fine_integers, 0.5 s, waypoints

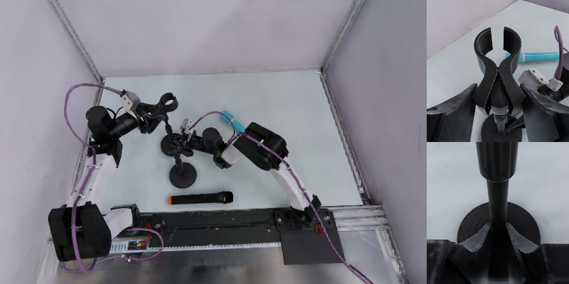R 334 168 48, 38 92 -7, 92 -38 -2, 17. L 328 194 264, 63 -77 -4, -78 -63 -1, 47. Camera -181 15 937, 49 -1 -87, -4 -100 -1
33404,16821,4765,-15607,-10282,-14321,1651,32799,19404,26401,17278,-8354,16748,4712

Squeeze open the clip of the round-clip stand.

33047,15859,1521,-16626,-10484,-13603,0,32336,19425,23169,18203,-7597,15266,0
